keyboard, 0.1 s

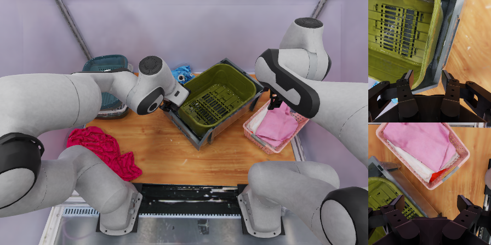R 328 651 487, 2 100 -1, 0 -1 -100, 85. L -47 720 522, 17 95 28, -59 32 -74, 47. Camera 953, -1 86 50, 100 1 0

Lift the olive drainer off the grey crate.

L> d2 s1 e1
